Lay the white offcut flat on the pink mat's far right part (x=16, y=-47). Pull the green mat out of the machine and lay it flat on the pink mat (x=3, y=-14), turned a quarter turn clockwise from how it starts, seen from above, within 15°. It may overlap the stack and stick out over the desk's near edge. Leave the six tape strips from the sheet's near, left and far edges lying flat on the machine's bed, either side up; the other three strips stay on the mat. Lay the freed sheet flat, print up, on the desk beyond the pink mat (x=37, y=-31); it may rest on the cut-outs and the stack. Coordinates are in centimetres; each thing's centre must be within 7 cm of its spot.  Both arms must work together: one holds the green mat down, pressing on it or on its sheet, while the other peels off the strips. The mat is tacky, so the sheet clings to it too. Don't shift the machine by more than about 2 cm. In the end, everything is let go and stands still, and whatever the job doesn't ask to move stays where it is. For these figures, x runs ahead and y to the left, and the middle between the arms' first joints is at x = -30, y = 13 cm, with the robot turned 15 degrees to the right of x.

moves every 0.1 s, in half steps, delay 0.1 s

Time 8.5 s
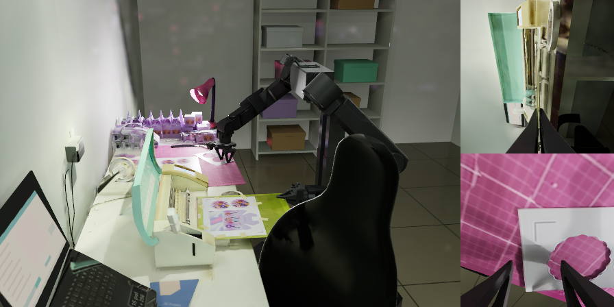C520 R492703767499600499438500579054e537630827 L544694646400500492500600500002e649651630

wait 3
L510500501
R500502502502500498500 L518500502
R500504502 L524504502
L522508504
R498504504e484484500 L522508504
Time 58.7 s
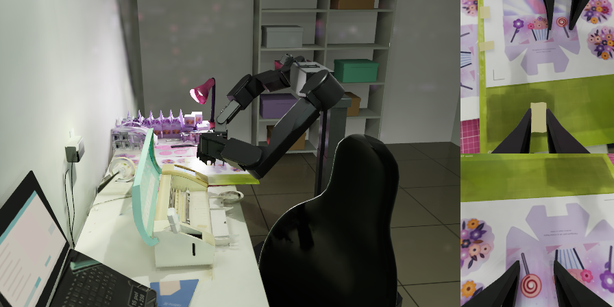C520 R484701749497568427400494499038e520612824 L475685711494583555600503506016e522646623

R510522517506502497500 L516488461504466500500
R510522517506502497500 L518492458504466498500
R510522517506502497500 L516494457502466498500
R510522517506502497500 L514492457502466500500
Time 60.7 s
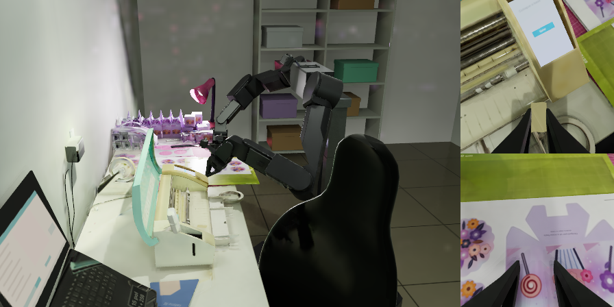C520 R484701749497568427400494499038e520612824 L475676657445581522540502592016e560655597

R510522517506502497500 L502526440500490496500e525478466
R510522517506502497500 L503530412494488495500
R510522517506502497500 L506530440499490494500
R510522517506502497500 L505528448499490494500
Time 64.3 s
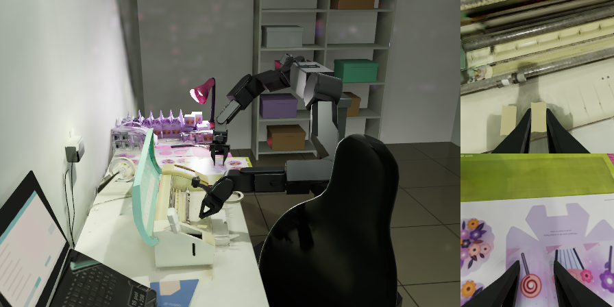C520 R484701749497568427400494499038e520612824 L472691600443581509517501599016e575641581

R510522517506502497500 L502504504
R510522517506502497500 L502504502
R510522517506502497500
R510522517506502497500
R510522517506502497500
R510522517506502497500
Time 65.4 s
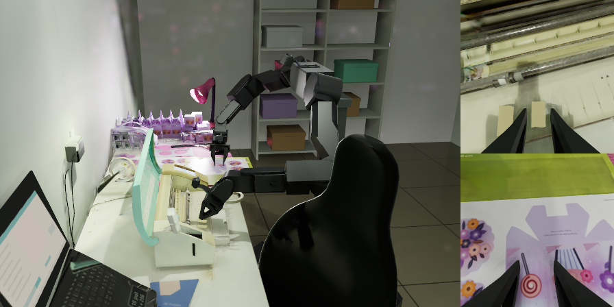C520 R484701749497568427400494499038e520612824 L472692600443582510517500599034e575641581

R510522517506502497500
R510522517506502497500
R510522517506502497500
R510522517506502497500
R510522517506502497500 L500478500
R510522517506502497500 L500456500
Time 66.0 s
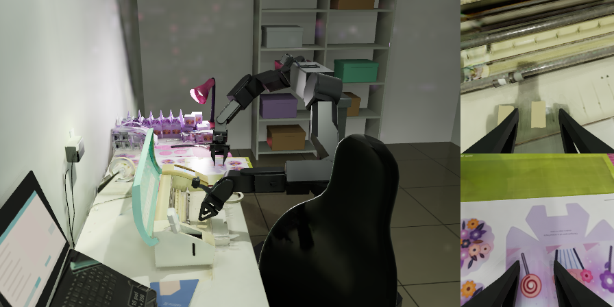C520 R484701749497568427400494499038e520612824 L472692600444583509517500599045e575641581

R510522517506502497500 L499450528
R510522517506502497500 L496452556497502506500
R510522517506502497500 L498464556499504506500
R510522517506502497500 L499476572503510506500
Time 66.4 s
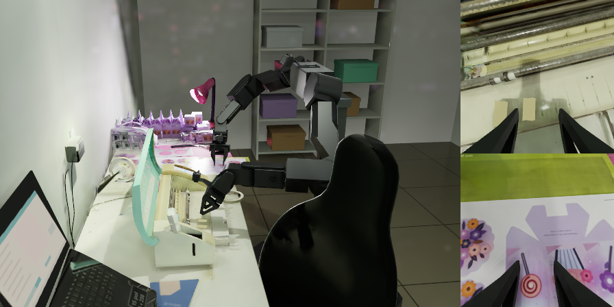C520 R484701749497568427400494499038e520612824 L473686606444582508516501599045e575642582

R510522517506502497500 L504486579502512502500
R510522517506502497500 L505486589502514502500
R510522517506502497500 L500484562502510504500
R510522517506502497500 L498480558502510504500
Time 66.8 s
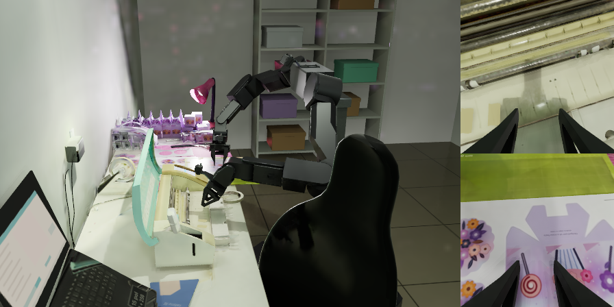C520 R484701749497568427400494499038e520612824 L474686620445582513522500597045e573646585

R510522517506502497500 L500476562500510504500
R510522517506502497500 L500472584503514506500
R510522517506502497500 L494472566503512506500
R510522517506502497500 L495470556501510506500
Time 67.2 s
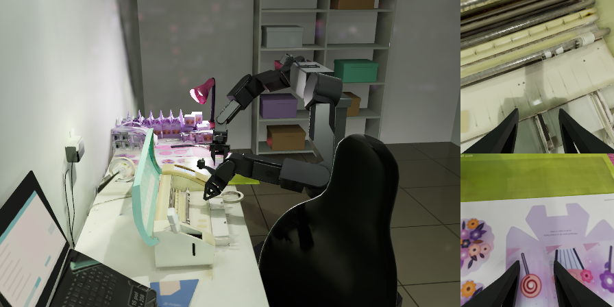C520 R484701749497568427400494499038e520612824 L475685632446582517529499596045e571650588

R510522517506502497500 L494470560499510506500e482520522
R510522517506502497500 L498468584503516506500e477528532
R510522517506502497500 L496472566505512507500
R510522517506502497500 L495472556501510506500
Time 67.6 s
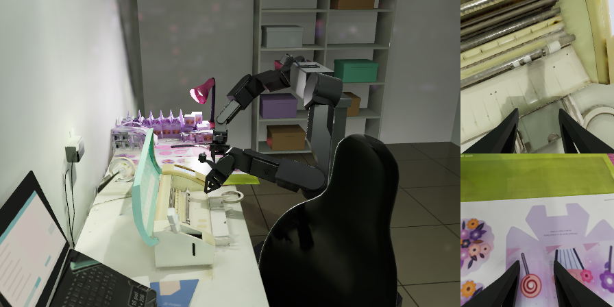C520 R484701749497568427400494499038e520612824 L476683644446582521534499594045e568654593

R510522517506502497500 L496472560499510506500
R510522517506502497500 L498468584503514506500
R510522517506502497500 L498472562503512506500
R510522517506502497500 L495472554501510506500
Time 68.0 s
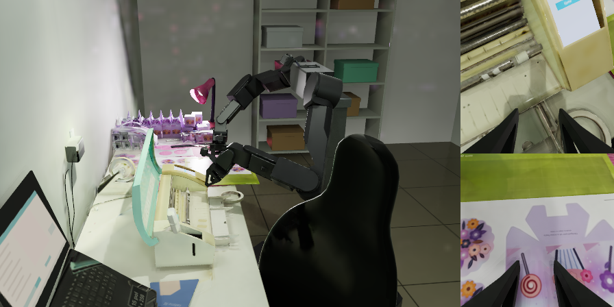C520 R484701749497568427400494499038e520612824 L477681655447581525541499591045e564657598

R510522517506502497500 L496472558499510506500
R510522517506502497500 L498468584503514506500
R510522517506502497500 L498472560503512506500
R510522517506502497500 L491478553503512506500
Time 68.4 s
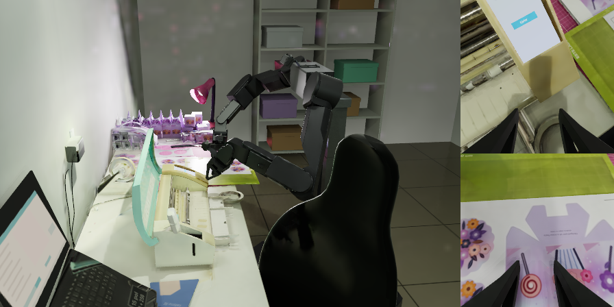C520 R484701749497568427400494499038e520612824 L477679667448581528547499588045e559659603

R510522517506502497500 L486482559502514504500
R510522517504502496500 L482482579502518504500e447496529
R510522517506502497500 L485488553502512504500e458492514
R510522517506502497500 L480496540500514504500
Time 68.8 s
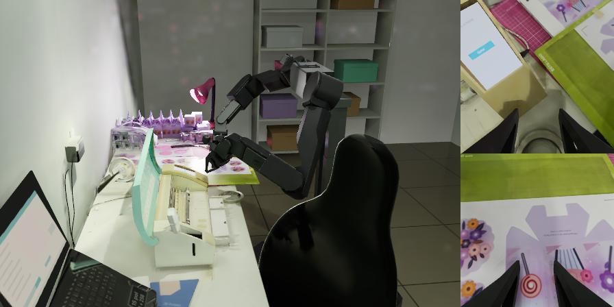C520 R484701749497568427400494499038e520612824 L476677680449579534556500583045e552660608

R510522517506500497500 L475504548500518502500
R510522517506502497500 L467504567502522502500
R508522517506502497500 L475498548502514502500
R510522517506500497500 L474504540500514502500
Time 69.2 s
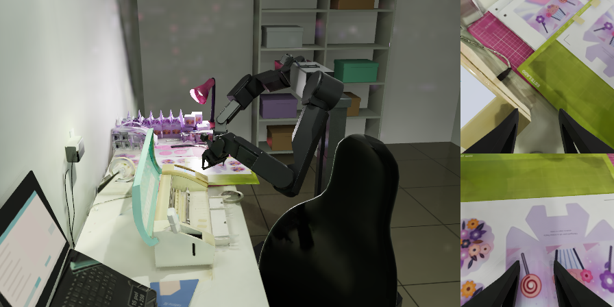C520 R484701749497568427400494499038e520612824 L472679690453578541565500576045e545659613

R510522517506502497500 L471508549500520502500
R508522517506502497500 L463506565502522502500
R510522517506502497500 L472500543502514502500
R510522517506502497500 L472506535500512500500
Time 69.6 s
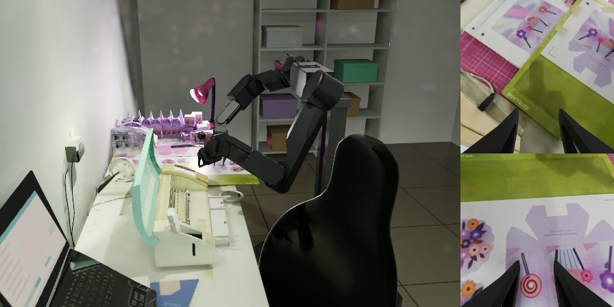C520 R484701749497568427400494499038e520612824 L468681700457577547574501567045e538658618

R510522517506502497500 L469510547500520502500
R510522517506502497500 L461506565500522502500
R510522517506500497500 L472498543500514502500
R510522517506502497500 L472504537500512502500
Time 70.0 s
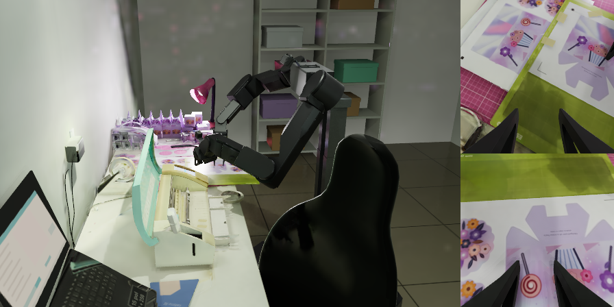C520 R484701749497568427400494499038e520612824 L463683712463576553583501555045e529654625

R510522517506502497500 L469510547500518502500
R510522517506502497500 L462510563500522500500
R510522517506502497500 L469496545502514500500
R510522517506502497500 L468504535500512502500
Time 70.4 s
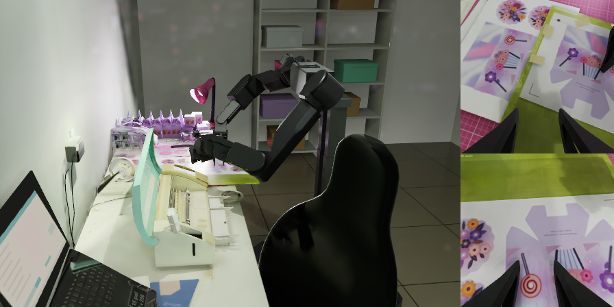C520 R484701749497568427400494499038e520612824 L459684723470575559590502544045e521650633

R510522517506502497500 L469512545500518502500
R510522517506502497500 L460514556498520502500
R510522517506502497500 L468498543500514502500
R510522517506502497500 L469506531498510502500
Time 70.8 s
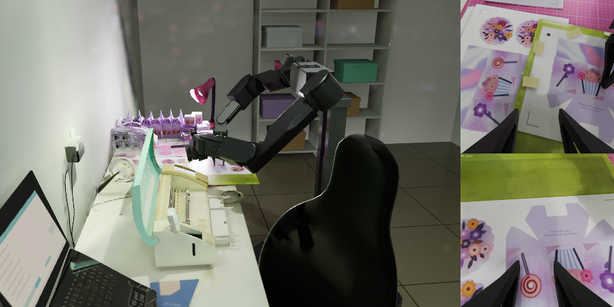C520 R484701749497568427400494499038e520612824 L455686734478574564595502530045e514644643

R510522517506502497500 L471514529498512502500
R510522517506500497500 L467516527494510499500
R510522517506500497500 L470500535498512502500
R510522517506502497500 L474500522498508502500
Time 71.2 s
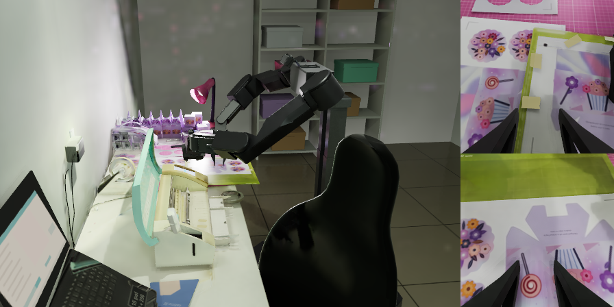C520 R484701749497568427400494499038e520612824 L452689742484573566598503520045e508638652

R508522517506502497500 L478512500
R510522517506502497500 L485518490
R510522517506502497500 L491518491
R510522517506502497500 L492510499
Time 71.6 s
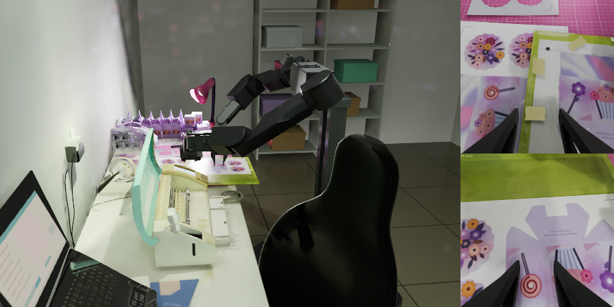C520 R484701749497568427400494499038e520612824 L449693742485574565598502520045e506634657

R510522517506502497500 L494508503
R510522517506502497500 L494506501500502502500
R510522517506502497500 L492506497
R510522517506502497500 L488500495
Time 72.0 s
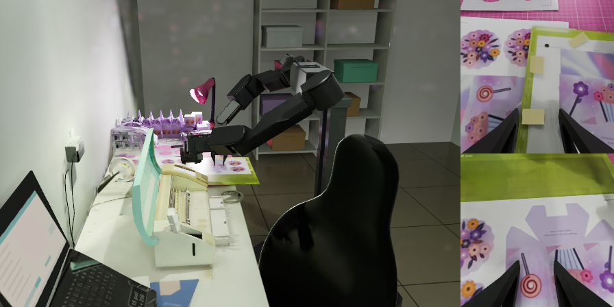C520 R484701749497568427400494499038e520612824 L450696743486574566598502519045e506634659

R510522517506502497500 L488492497
R510522517506502497500 L490486499
R510522517506502497500 L490486501
R510522517506500497500 L492488501
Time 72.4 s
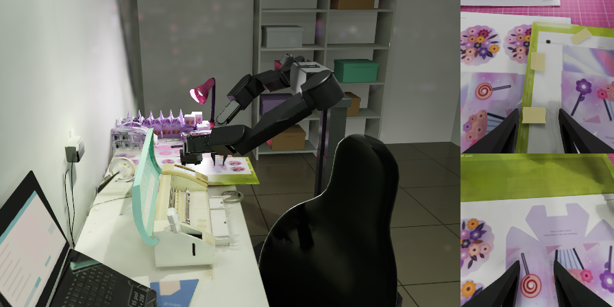C520 R484701749497568427400494499038e520612824 L450697742486574565598502519045e506634660

R510522517506500497500 L492488499
R510522517506502497500 L492490499
R508522517506502497500 L496494500
R510522517506502497500
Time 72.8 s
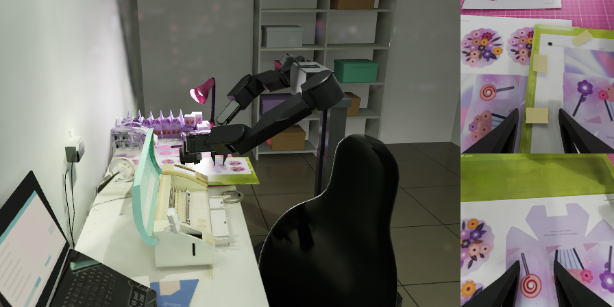C520 R484701749497568427400494499038e520612824 L449695742485574565598503519045e505633660

R510522517506502497500
R510522517506502497500
R510522517506502497500
R510522517506502497500
R510522517506502497500 L500510498
R510522517506502497500 L500520496
R510522517506502497500 L502524496
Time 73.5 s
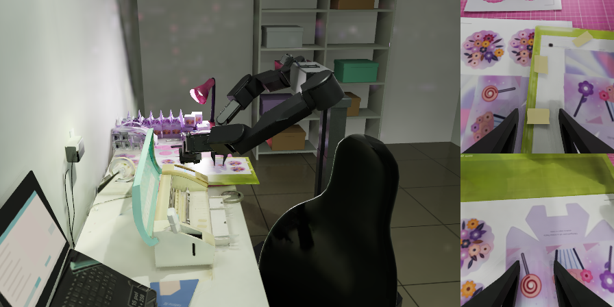C520 R484701749497568427400494499038e520612824 L448696742484574566598504519045e505633660

R510522517506502497500 L502522498
R510522517506500497500 L502520502
R510522517506502497500 L502516502
R508522517506502497500 L502514500
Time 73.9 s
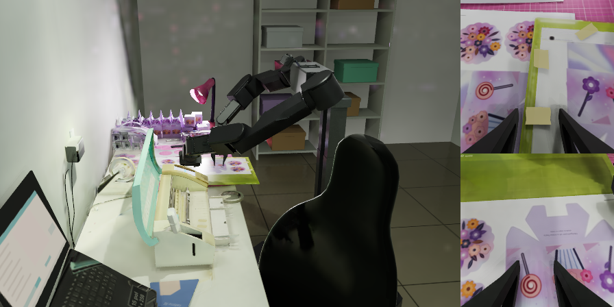C520 R484701749497568427400494499038e520612824 L449700742485574566598503519045e505632662

R510522517506502497500 L500516498
R510522517506502497500 L500516498
R510522517506502497500 L504516498
R510522517506502497500 L504514496
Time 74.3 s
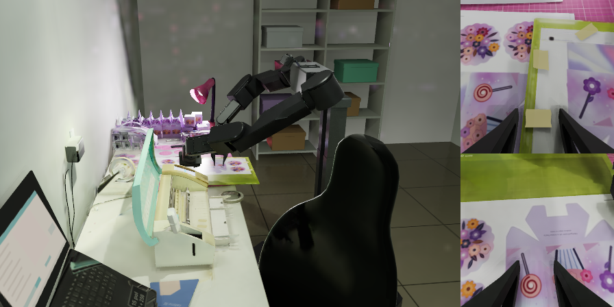C520 R484701749497568427400494499038e520612824 L448700742485573566598504518045e505632664

R510522517506502497500 L504514496
R510522517506502497500 L504514496
R510522517506502497500 L504514496
R510522517506502497500 L504512496
R510522517506502497500 L504514496
R510522517506502497500 L504512496
R510522517504502496500 L504512496
R510522517506502497500 L504512496
R510522517506502497500 L504512496
R510522517506500497500 L504512496
R510522517506500497500 L504512496
R508522517506502497500 L504512496498500498495
R508522517506502497500 L504512496498500498495
R510522517506502497500 L502512496496500500492
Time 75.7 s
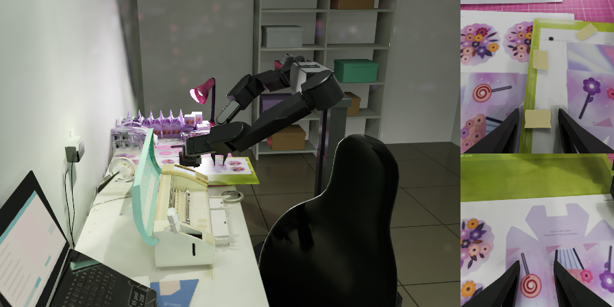C520 R484701749497568427400494499038e520612824 L449700743486573567598503517041e505632664

R510522517506502497500 L501512494496498500492
R510522517506500497500 L501512492496498500492
R510522517506500497500 L501512490498498500492
R510522517506502497500 L501512490498498498492
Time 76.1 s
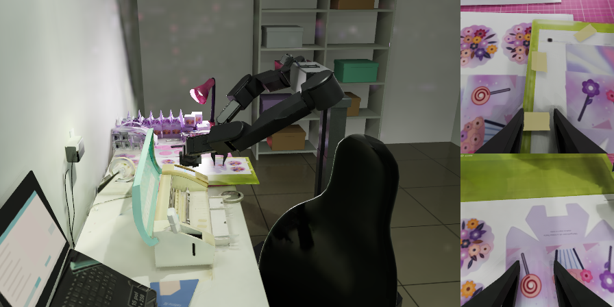C520 R484701749497568427400494499038e520612824 L448700743485573566598504518031e505631665

R508522517506502497500 L505512492498498498492
R510522517506502497500 L503512490498498498492
R510522517506502497500 L507512493498500498495
R510522517506500497500 L506510497500500498495
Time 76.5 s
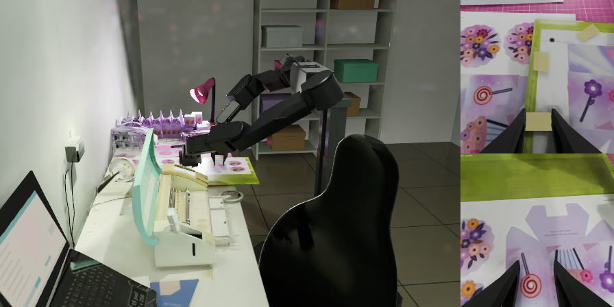C520 R484701749497568427400494499038e520612824 L448700743485574566598504518028e505631665

R510522517507500495500 L504510496500500498506
R510522517506502497500 L504510496
R508522517506502497500 L500500498
R510522517506502497500
